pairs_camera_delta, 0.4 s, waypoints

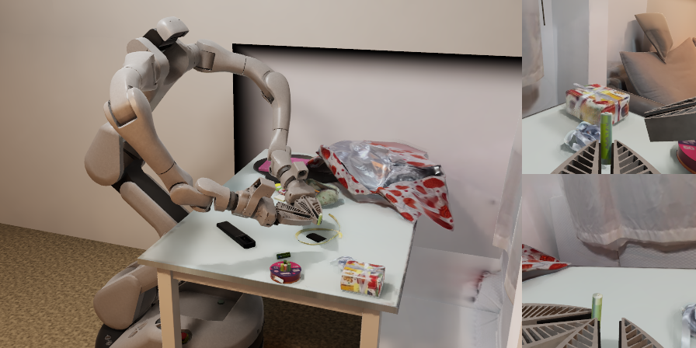R 140 138 1728, 91 24 34, 16 56 -81, 15. L 178 143 1772, 33 55 -77, -94 9 -34, 8. Camera 845, 0 -94 -34

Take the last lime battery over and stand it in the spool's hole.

R: position x=+3 y=-1 z=+1 rotation rx=-0.1 ry=-0.3 rz=+0.0 grip=-1 | L: position x=-3 y=+15 z=-9 rotation rx=-4.0 ry=+1.7 rz=-3.0 grip=-4
